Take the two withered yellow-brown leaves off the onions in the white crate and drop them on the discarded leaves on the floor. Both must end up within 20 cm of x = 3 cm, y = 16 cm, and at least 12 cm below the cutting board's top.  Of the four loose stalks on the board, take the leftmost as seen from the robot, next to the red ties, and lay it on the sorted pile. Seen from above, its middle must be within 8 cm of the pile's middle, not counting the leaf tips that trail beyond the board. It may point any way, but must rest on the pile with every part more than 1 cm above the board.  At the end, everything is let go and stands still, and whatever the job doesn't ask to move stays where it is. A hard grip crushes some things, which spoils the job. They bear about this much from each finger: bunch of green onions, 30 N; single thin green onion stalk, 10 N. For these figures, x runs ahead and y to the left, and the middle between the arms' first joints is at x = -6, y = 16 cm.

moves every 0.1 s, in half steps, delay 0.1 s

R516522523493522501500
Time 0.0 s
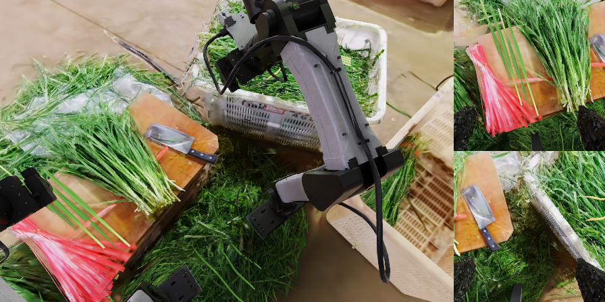C565 R504617354472588538580500560094 L402616280474588540581498558094

R533544548483542501500
R547568572476564502489
R558582589471580502489
R562586594470588501484
R565582594473590501489
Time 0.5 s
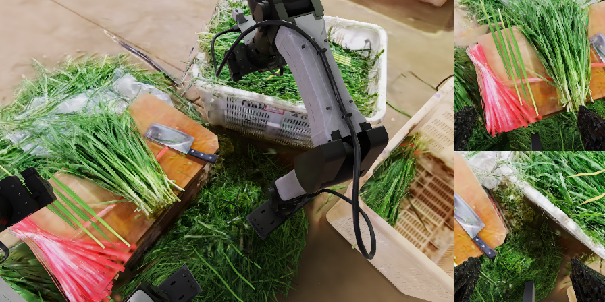C565 R510627364481593531594507534082 L402616280474588540581498558094

R566580593473592501484
R568572594474594500490
R569564596477594500485
R568564594478594497490
R569568586475594497491
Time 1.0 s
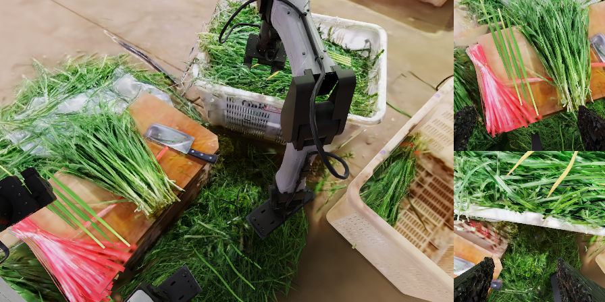C565 R521645383495598517597509478057 L402616280474588540581498558094

R567570577472594497500
R561562557475574497500
R554554536479556496500
R538530506483534495500
R522510490489520496500
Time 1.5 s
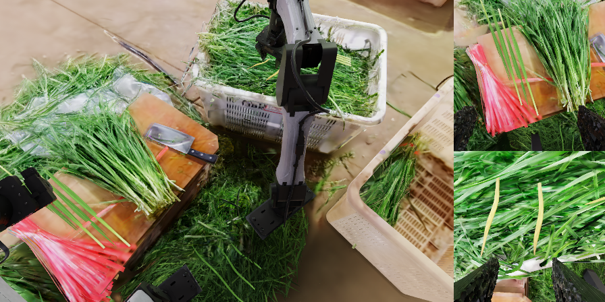C565 R531658401499600508578506437051 L402616280474588540581498558094

R513500482491510495500
R512500480491508495500
R512500480491506495500
R512500480491506495500
R510500484492504496500
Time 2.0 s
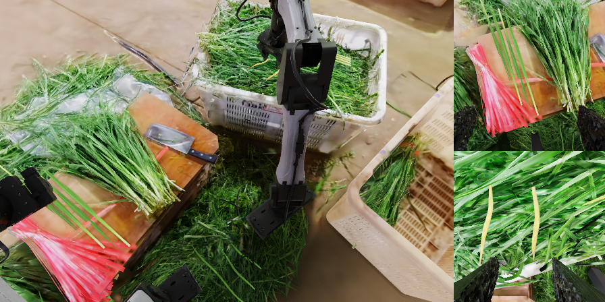C565 R532659401499600507574505433051 L402616280474588540581498558094

R508500488495502497500
R506500495
R504500499
hold
hold
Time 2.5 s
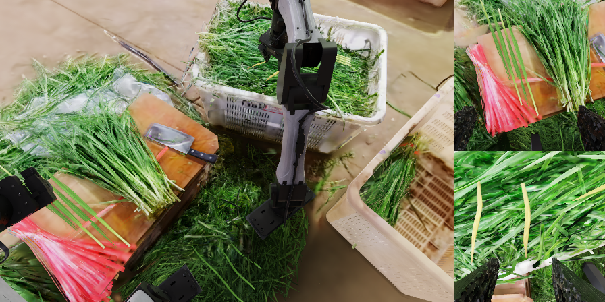C565 R533658399501600504573502432051 L402616280474588540581498558094

hold
R500504500
R500504500
R500504500
R498504501
R498504501
hold
R509522511497500500468
R520542522496500501468
R527558527496500501483
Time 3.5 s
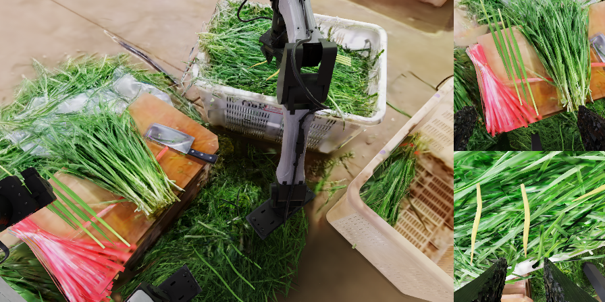C565 R534660399502600503573501432028 L402616280474588540581498558094

R525562531
R514546527506496501500
R502538522507494499500
R497528512506492501500
R496518511506494501500
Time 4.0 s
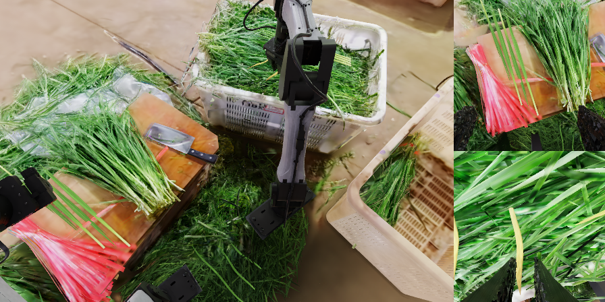C565 R538670402502600500571499430019 L402616280474588540581498558094

R497510510506494501500
R496504508504494502500
R497502505503494500500
R495502504
R495502504
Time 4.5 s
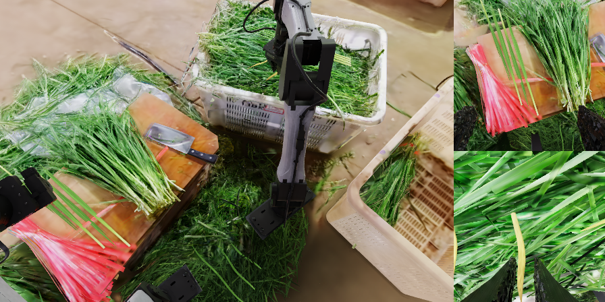C565 R538671403502600501572499431019 L402616280474588540581498558094

R497502502
hold
hold
hold
hold
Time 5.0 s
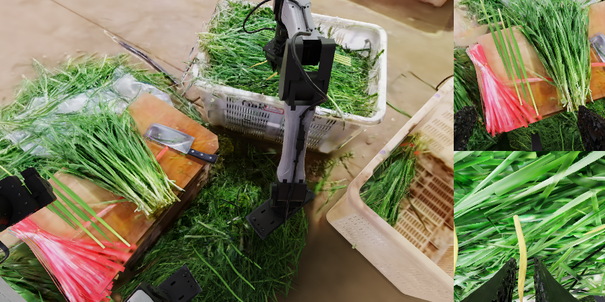C565 R538672403502600501573500432019 L402616280474588540581498558094

R497504500
R497510500
R498514501
R498516504
R498516507
R498518507
R498514504
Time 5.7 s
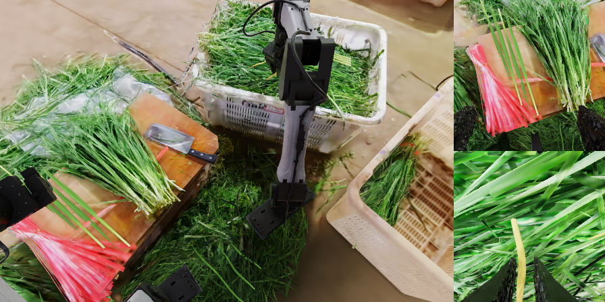C565 R538674403502600501573500432019 L402616280474588540581498558094

R498510504
R498506504500502500495
R498506504500502500495
R498506501500502500493
R498506501500502500494
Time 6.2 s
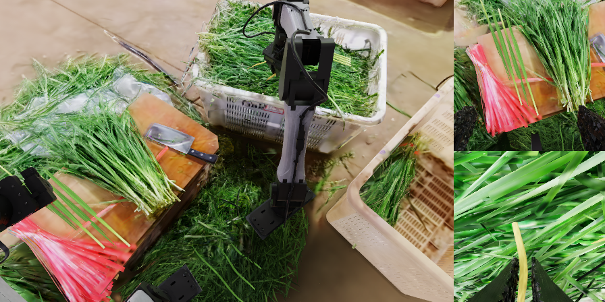C565 R538675404502600502573500432014 L402616280474588540581498558094

R498508501498502501495
R497508500498502501495
R499506498498502501495
R497506500498500501495
R497492500498502501506
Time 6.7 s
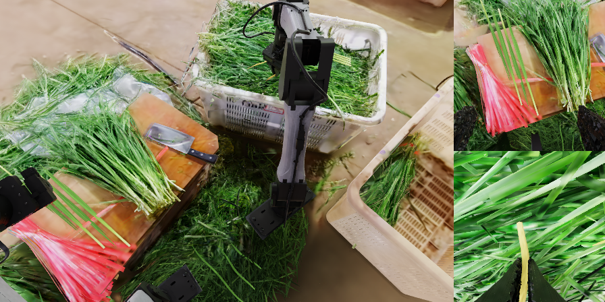C565 R538676404502600502573500432008 L402616280474588540581498558094

R497480500
R497456500
R498430497
R497420493500500500500
R495422484500500500500
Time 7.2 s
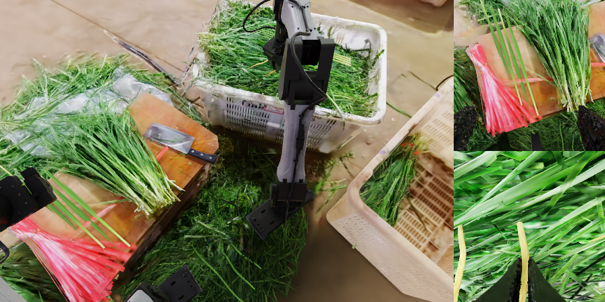C565 R538670406502600504573502432008 L402616280474588540581498558094

R497450477
R497466477
R496472483
R497474490
R498472491
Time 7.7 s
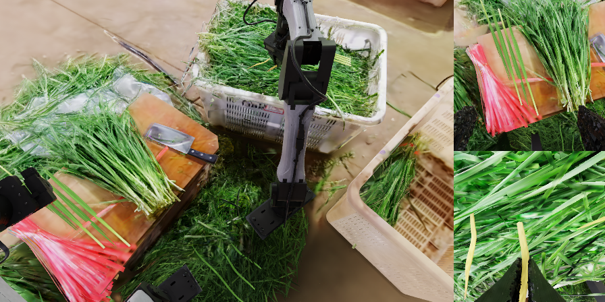C565 R538666405502600503573501432008 L402616280474588540581498558094

R498472494
R498476494
R498482494
R499488496
R499488498
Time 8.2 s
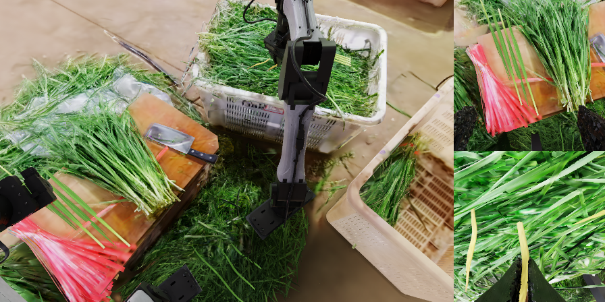C565 R538664404502600502574500432008 L402616280474588540581498558094

R500488500
R501488502
R500488503
R500490503
R501494502
hold
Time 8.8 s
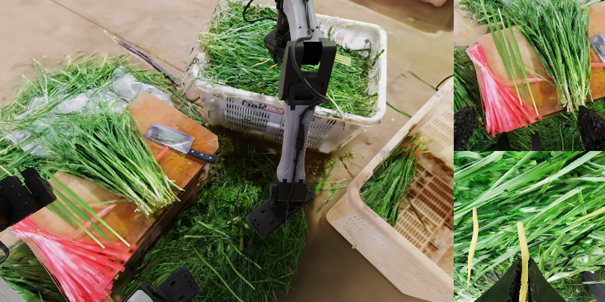C565 R538662404502600503573501432008 L402616280474588540581498558094

hold
hold
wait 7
R488496472
R472490443
R449480405500496500500
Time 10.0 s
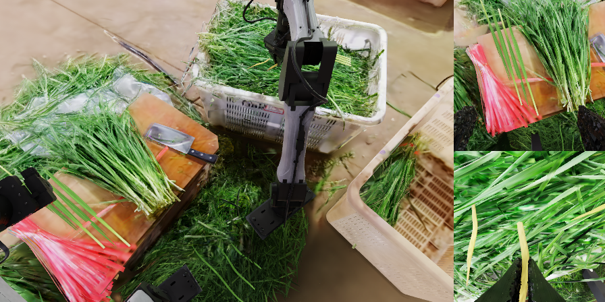C565 R537662401502600502573500432008 L402616280474588540581498558094

R432468393506492501500
R422474386507484502500
R418484384506478501500
R413498385503474500500
R409508386501474502500
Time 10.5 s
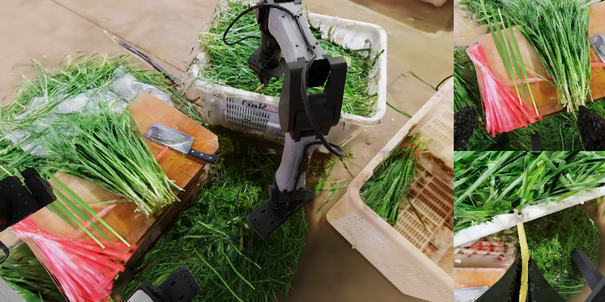C565 R523656375501600502581500441008 L402616280474588540581498558094

R405514387498474501500
R403516388498476501500
R400520388498476501500
R402524387498478501500
R408530382497480500500
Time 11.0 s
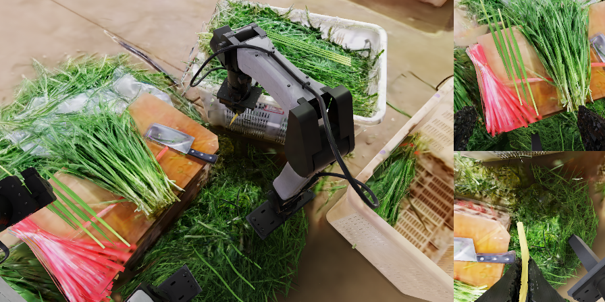C565 R502657349501600502593500463008 L402616280474588540581498558094

R414534379496482501500
R426546375496484501500
R433552372496484501500
R444562368497484502500
R450568366497484502500
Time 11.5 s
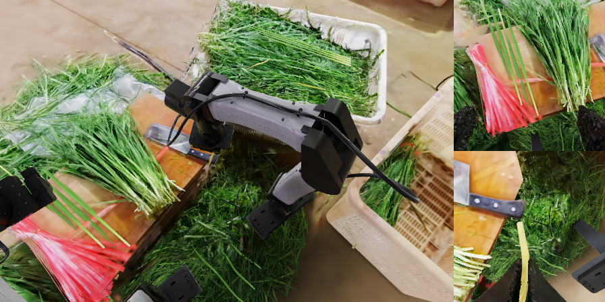C565 R486663322502600501599499485008 L402616280474588540581498558094

R462576366495484504500
R467580365495484504500
R473578376497488505500
R474576385495492507500
R479568409494502502500
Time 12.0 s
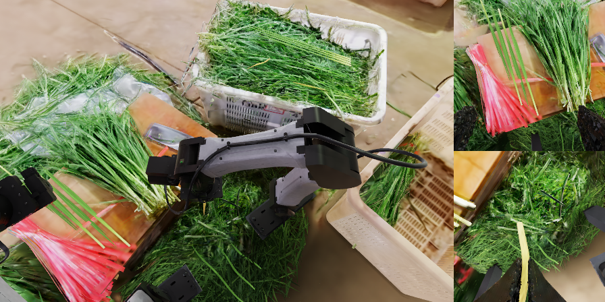C565 R481676294500600502600500506008 L402616280474588540581498558094

R485562427494508499500
R491544456496510498500
R497530477496510498500
R502522493496508495540
R507522497497506493540
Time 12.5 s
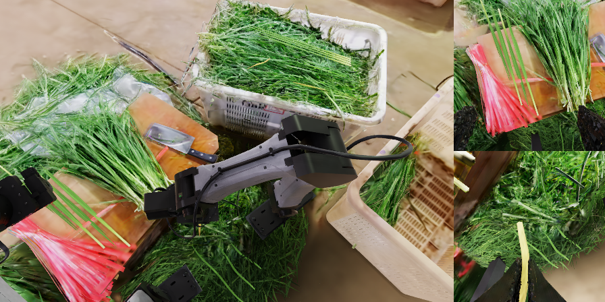C565 R477682284496600501600504506016 L402616280474588540581498558094

R510522497498504491526
R512522496497502490500
R510520497498502491500
R507512497498500494500
R504504499
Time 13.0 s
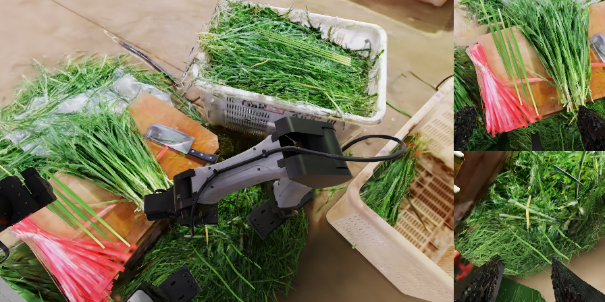C565 R478685283499600500600501504050 L402616280474588540581498558094

hold
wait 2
R503478523502506499500
R505454547503512498500
R508418581507520497500
R509384601509524498500
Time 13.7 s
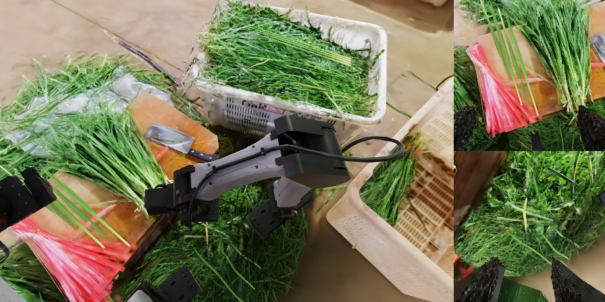C565 R479684287502600499600498498050 L402616280474588540581498558094

R515370618512524498500
R532374630515522493500
R553392640516520488500
R562404642516518485500
R569420644515518483500
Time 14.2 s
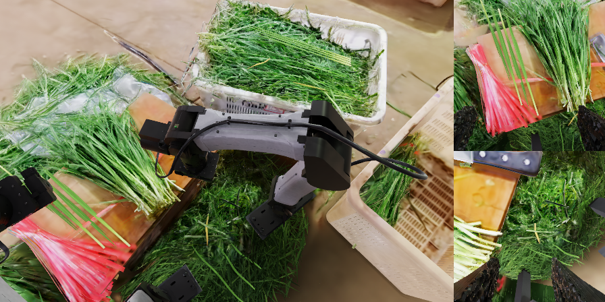C565 R478663311499600503596502473050 L402616280474588540581498558094

R570432646515518483500
R575454648512518483500
R576468649512516483500
R576482649510516484500
R574490651512516486500
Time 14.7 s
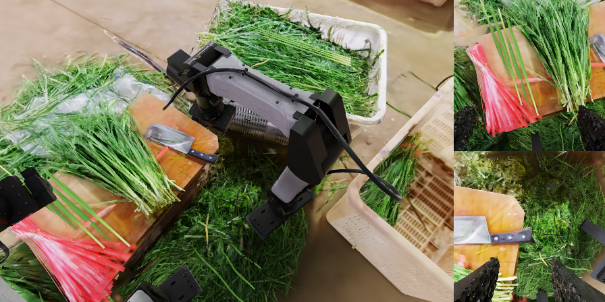C565 R490655342505600508587499451050 L402616280474588540581498558094

R573496652514518486500
R571498656516518488500
R567498664520518489500
R566500670521520491500
R568500668521522491500
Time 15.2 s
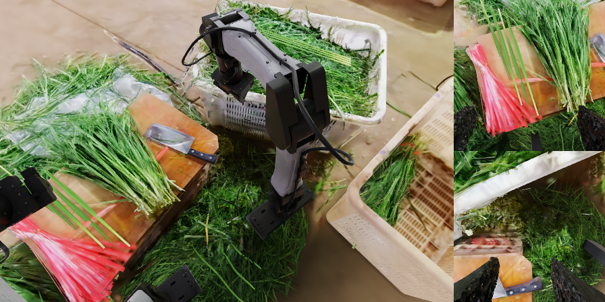C565 R504658371513599509576496435050 L402616280474588540581498558094

R570500667520522489500
R566498657520520489500
R565498642517518489500
R556496609511510488500
R549494581504502489500
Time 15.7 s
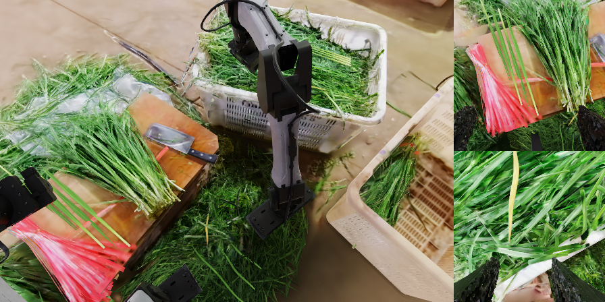C565 R514661402516597516563502422050 L402616280474588540581498558094

R536492538498498488500
R526490513497496490500
R519490495497496490500
R516488498498496491500
R516488500500496490500
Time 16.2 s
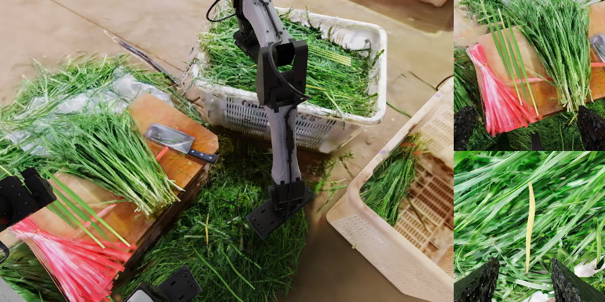C565 R518662409517597516562503421050 L402616280474588540581498558094

R516488500500496490500
R515490503501496492500
R511494504
R507498502
R504500502
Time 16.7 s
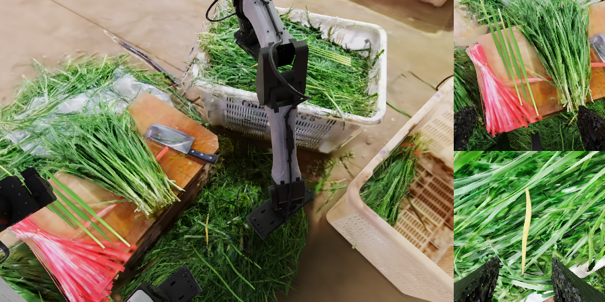C565 R519660409520597517563500423050 L402616280474588540581498558094

hold
hold
hold
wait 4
R514510512501500502469
R529518523501498502469
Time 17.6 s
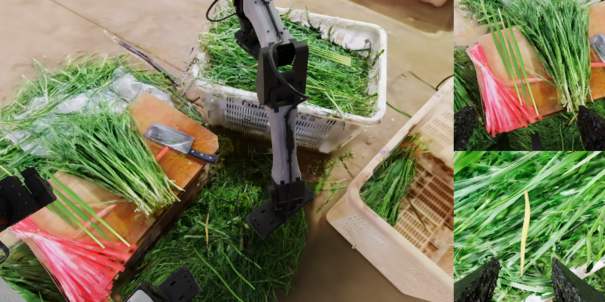C565 R520660409521596517564499423043 L402616280474588540581498558094

R542528533501496502483
R545532543501494502500
R532534543504492502500
R521534542507492505500
R507530531508494504500
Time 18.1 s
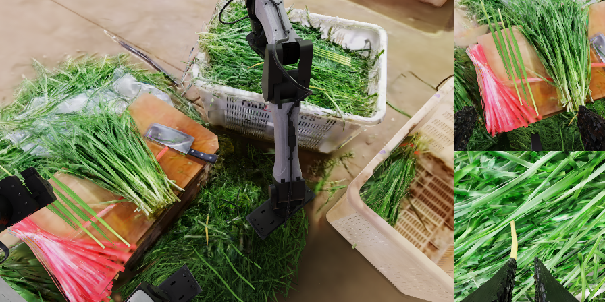C565 R530667414522597513563496423020 L402616280474588540581498558094

R499530524507494505500
R494526515504496505500
R492518512504496505500
R492514509502498506500
R491514505
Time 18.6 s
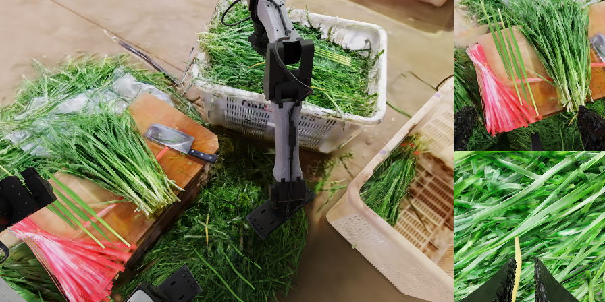C565 R531669416522596516565498424020 L402616280474588540581498558094

R491514505
R491514505
R493512503
R494510502
R496506501
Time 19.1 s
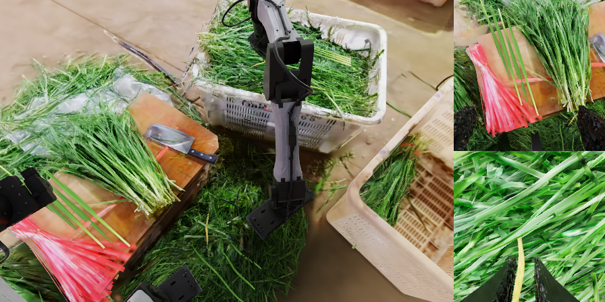C565 R530670417521596516565499424020 L402616280474588540581498558094

hold
hold
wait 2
R501504502
R501510502
R502516503
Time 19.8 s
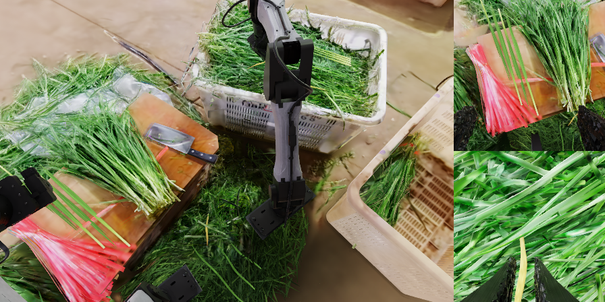C565 R530671417520597516565500424020 L402616280474588540581498558094

R504520505
R505518506
R505520509
R506520508
R506518508
R506520508502500499495
R506520508502500499495
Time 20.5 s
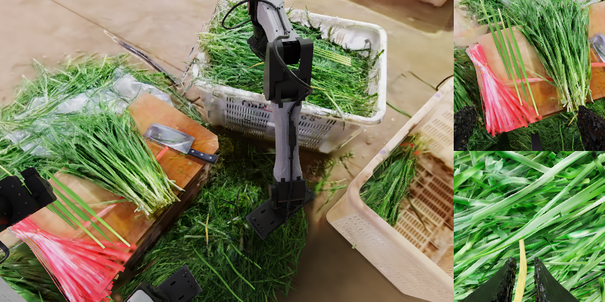C565 R530673417520597516566499425019 L402616280474588540581498558094

R506520508502500499492
R505522509502502499494
R503522507500502500495
R502524509500502500495
R501524507500502500495
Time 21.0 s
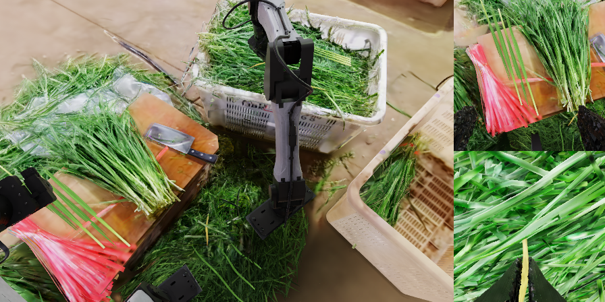C565 R531673417520597516566499425008 L402616280474588540581498558094

R501524507500500500495
R498510504500500500495
R497500502500502500495
R490474497500502500506
R485450494
R483432491
R483420482
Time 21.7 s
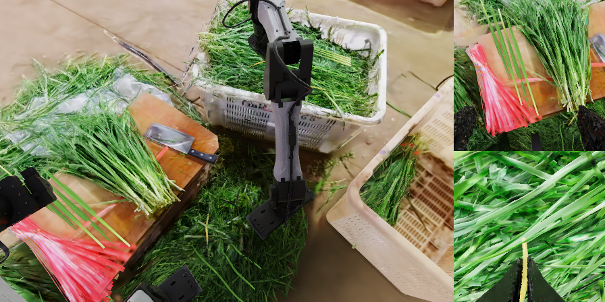C565 R531671419520596517566500425007 L402616280474588540581498558094

R486436476
R487460474
R489480473493502498500
R491484479
R490482485
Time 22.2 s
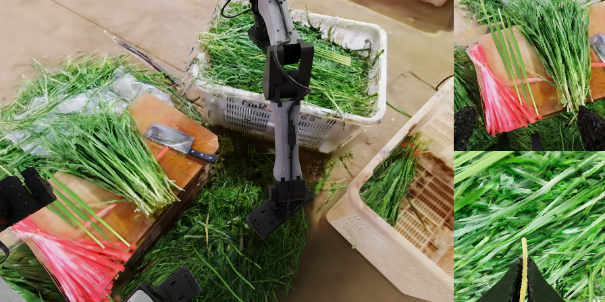C565 R530664418520596518566501425007 L402616280474588540581498558094

R490482485
R491482489
R497486493
R502486499
R506488501
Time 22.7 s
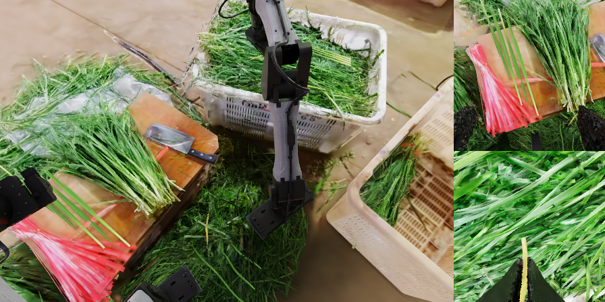C565 R528663416520597516565499424007 L402616280474588540581498558094

R505490503
R504494502
R504496502
R504496502
R503496500
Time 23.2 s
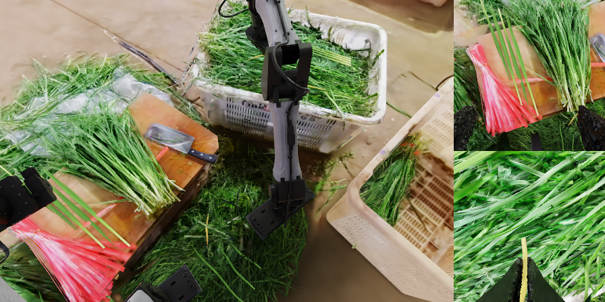C565 R528663416520597516565499424007 L402616280474588540581498558094

R503496500
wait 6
R488488469
R477480439
R459466400502494503500
R440448389509488505500
R427452379509480508500
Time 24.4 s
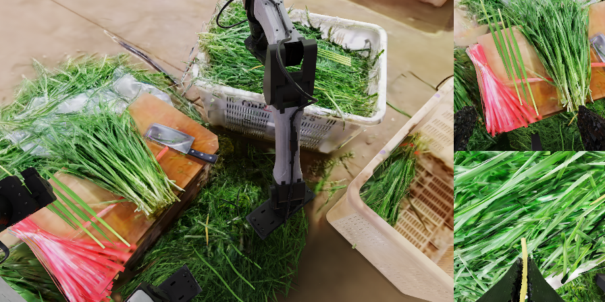C565 R526662402521597511567494426007 L402616280474588540581498558094

R421464376505474509500
R417486374499470508500
R412500371493468511500
R407508367492468512500
R405512366491468515500
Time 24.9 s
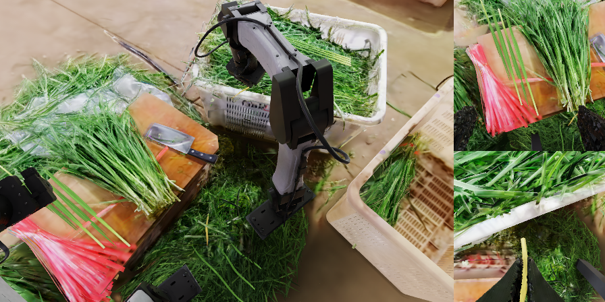C565 R512656374518597514581494441007 L402616280474588540581498558094

R404514364490470513500
R405516361488470514500
R410524359487472513500
R418532353484474512500
R430540348483474511500
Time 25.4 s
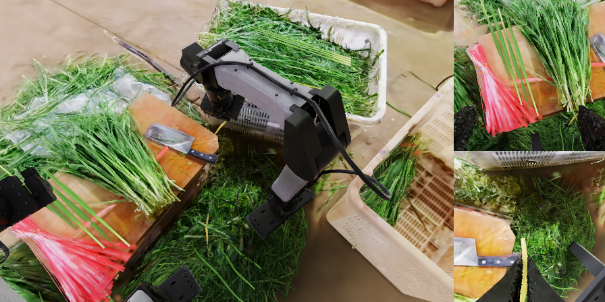C565 R495658345511599513593495465007 L402616280474588540581498558094

R437546348483476511500
R450556345483476511500
R459562346483478511500
R471572349483478511500
R478576351482478512500
